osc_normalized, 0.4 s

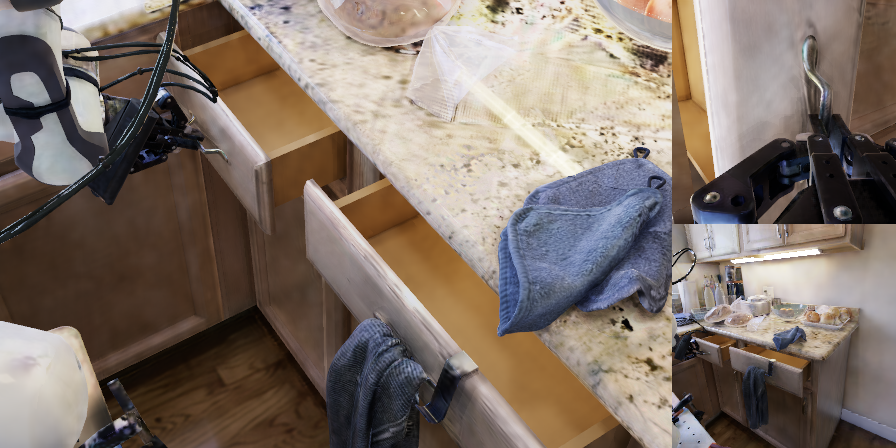R 367 525 -123, 80 10 -60, -59 -7 -80, 10. Camera 114 -431 755, 30 60 -74, 89 -45 0

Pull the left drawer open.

[-0.074, -0.008, 0.000, 0.000, 0.000, 0.000, 1.00]
